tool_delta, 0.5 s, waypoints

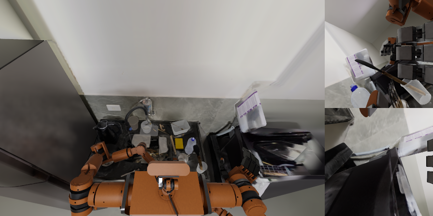R 518 943 365, 1 61 79, -100 3 0, 114, tips -129 -30 147, -227 -163 110, -205 -195 107, -176 -221 96. L 147 981 356, 64 -43 64, 58 -27 -77, 53, tips -134 59 129, -147 119 128, -122 145 128, -96 168 116. Camera 1258, 2 74 68, 100 -3 0

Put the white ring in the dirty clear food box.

R500500500t500501500i500500500m501500501r501500501 L530501499473521505499t500500500
